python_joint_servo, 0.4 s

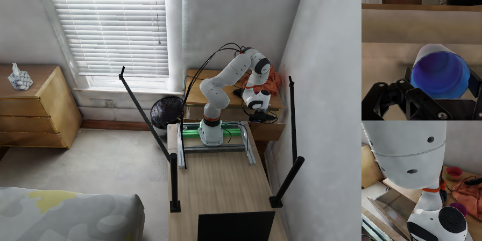R joints -66 46 3 -133 15 181 -74, 195 -426 -144, 3 -2 -100, 11 99 -2, 75. Camera -1206 252 1310, 71 -2 -71, -3 -100 0
arm.servo_j([-1.159, 0.809, 0.060, -2.322, 0.265, 3.159, -1.288])
arm.gripper.move(0.075)

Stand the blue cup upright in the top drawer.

arm.servo_j([-1.207, 0.859, 0.095, -2.285, 0.257, 3.175, -1.307])
arm.gripper.move(0.035)
